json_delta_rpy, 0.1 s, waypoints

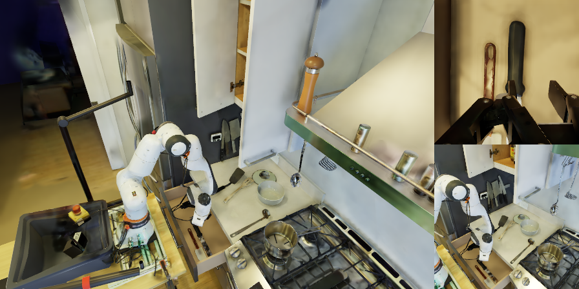R 337 -25 -72, 1 30 -95, 100 1 1, 42. Camera -19 -980 1290, 36 72 -59, 89 -45 0

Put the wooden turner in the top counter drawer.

{"arm": {"position": {"x": -17.9, "y": 9.0, "z": 70.0}, "rotation": {"roll": 0.9, "pitch": 0.7, "yaw": -0.5}, "grip": 0.47}}
